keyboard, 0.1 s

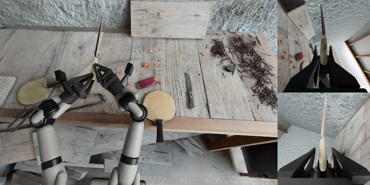R -172 436 353, -67 -24 70, 2 94 34, 48. L -196 446 320, 73 -24 64, -2 -94 -34, 22. Base. Camera 624, -2 88 48, 100 2 0

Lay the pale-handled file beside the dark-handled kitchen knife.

R> a2 r1 w3 L> x15
